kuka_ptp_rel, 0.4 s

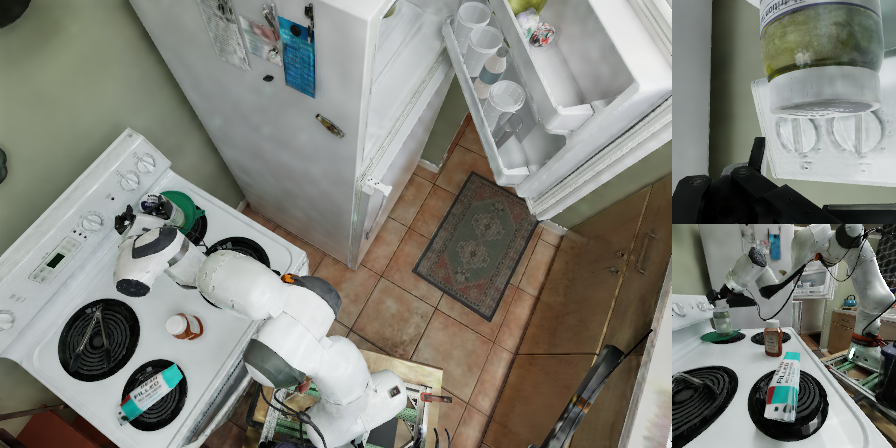R joints 39 26 33 -97 -97 143 102, 386 721 207, 74 50 -46, -55 83 2, 87. Camera 101 75 1159, 34 8 -94, 23 -97 0

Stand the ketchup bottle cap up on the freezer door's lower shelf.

PTP_REL {A1 -1.42, A2 -12.33, A3 2.80, A4 -14.37, A5 4.10, A6 2.26, A7 3.65}
GRIP(87.6)
